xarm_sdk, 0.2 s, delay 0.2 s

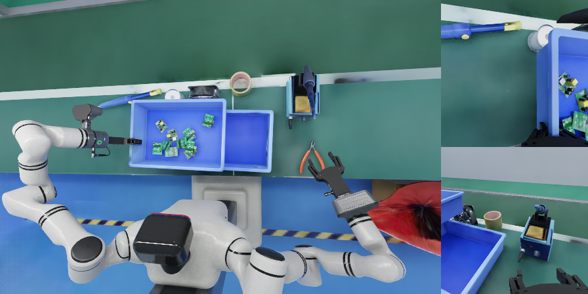R 230 -427 181, 75 29 -60, 36 -93 0, 62. L 298 237 187, -5 -33 -94, -2 -94 33, 6. Camera 294 -203 933, -2 16 -99, -1 -99 -16
right.set_servo_cartesian([229.7, -426.9, 180.7, -179.6, -53.2, 20.7])
right.set_gripper_position(850)
left.set_servo_cartesian([297.6, 237.4, 187.0, 160.5, 2.3, -2.1])
left.set_gripper_position(85)

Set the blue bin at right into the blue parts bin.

left.set_servo_cartesian([297.9, 172.5, 186.6, 160.6, 1.3, -2.8])
left.set_gripper_position(0)
